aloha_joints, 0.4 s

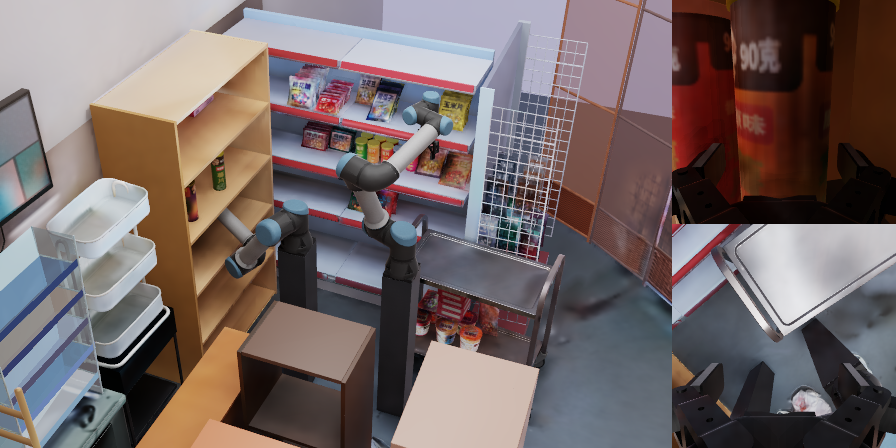R joints -203 -114 96 -72 -89 17, 330 -252 35, 1 1 -100, -65 -76 -1, 85. L joints -111 53 -73 19 -7 181, -145 950 -531, -97 23 0, 23 97 0, 82. Camera -2856 -1071 2003, 75 30 -59, 37 -93 0
[-1.932, 0.922, -1.275, 0.337, -0.127, 3.159, 0.97, -3.545, -1.993, 1.679, -1.264, -1.558, 0.297, 1.00]

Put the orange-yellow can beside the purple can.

[-1.920, 0.912, -1.257, 0.328, -0.124, 3.160, 0.66, -3.545, -1.993, 1.679, -1.264, -1.558, 0.297, 1.00]
